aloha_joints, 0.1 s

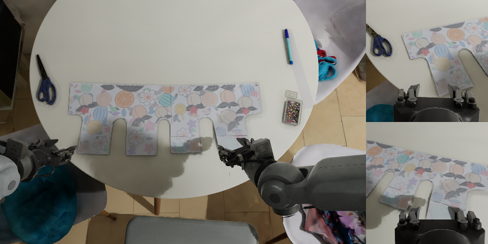R joints 31 46 -108 120 108 7 41, 438 -85 79, 54 29 -79, 43 -90 -4, 60. L joints 98 -11 -34 -107 -70 26 -3, 408 391 75, 57 -19 -80, -27 -96 3, 60. Camera 111 29 1058, 37 2 -93, 6 -100 0
[1.702, -0.199, -0.595, -1.876, -1.222, 0.458, -0.049, 0.68, 0.534, 0.797, -1.887, 2.096, 1.891, 0.124, 0.718, 0.67]

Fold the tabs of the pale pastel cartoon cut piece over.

[1.646, -0.183, -0.526, -1.884, -1.273, 0.454, -0.101, 0.66, 0.504, 0.865, -1.842, 2.084, 1.948, 0.142, 0.783, 0.66]
